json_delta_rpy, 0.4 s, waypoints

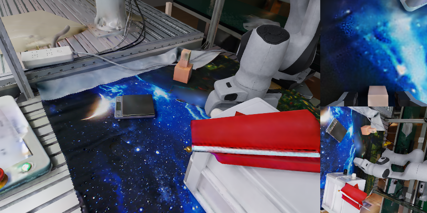R 383 91 18, -1 0 -100, 86 -51 -1, 42. Camera 841 307 453, -45 -60 -66, -83 56 6

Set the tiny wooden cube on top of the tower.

{"arm": {"rotation": {"roll": 0.0, "pitch": -0.1, "yaw": 0.0}, "grip": 0.25}}
